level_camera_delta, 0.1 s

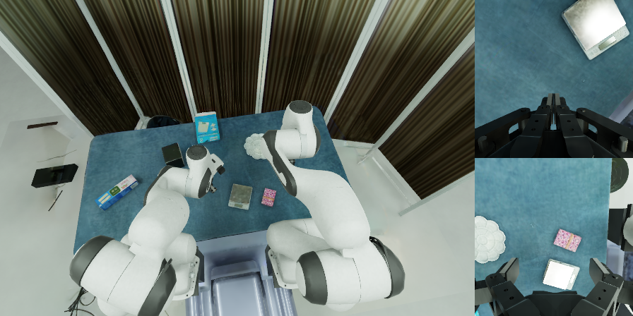R 187 923 520, 0 100 -1, 10 -1 -99, 85. L -152 1058 450, -1 100 3, 69 3 -72, 1. Camera 1233, -1 87 50, 100 1 0

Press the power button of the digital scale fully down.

L563570486497467498499
